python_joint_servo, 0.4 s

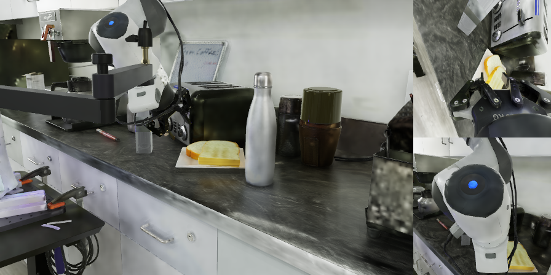R joints -8 3 -46 -141 68 135 -10, 388 -345 108, 64 19 -74, 77 -22 60, 55. Camera -230 -1085 332, 67 69 -25, 72 -70 0
arm.servo_j([-0.140, 0.054, -0.804, -2.459, 1.180, 2.359, -0.166])
arm.gripper.move(0.055)

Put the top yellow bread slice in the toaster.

arm.servo_j([-0.150, 0.229, -0.770, -2.441, 1.735, 2.398, -0.170])
